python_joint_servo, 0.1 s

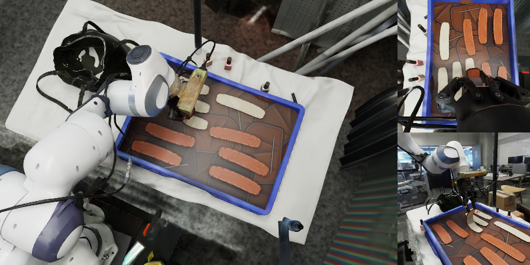R joints -13 7 1 -126 -29 131 -81, 526 -185 171, -4 -37 -93, -100 5 2, 40. Camera 229 -324 1272, 21 7 -97, 33 -95 0
arm.servo_j([-0.234, 0.120, 0.024, -2.191, -0.507, 2.290, -1.406])
arm.gripper.move(0.040)

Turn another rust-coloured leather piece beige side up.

arm.servo_j([-0.167, 0.133, 0.055, -2.251, -0.630, 2.323, -1.202])
arm.gripper.move(0.025)
